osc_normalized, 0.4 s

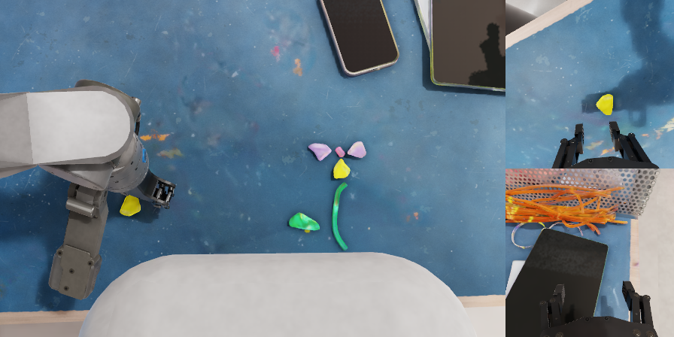R 474 -324 112, 79 23 -57, 27 -96 -1, 72. L 218 177 48, -8 3 -100, 32 95 1, 34. Camera 125 10 858, 15 5 -99, 2 -100 -4

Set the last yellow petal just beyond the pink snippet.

[0.000, 0.000, 0.000, 0.000, 0.000, 0.000, -1.00, -0.036, 0.045, 0.006, -0.010, 0.007, -0.014, 0.03]
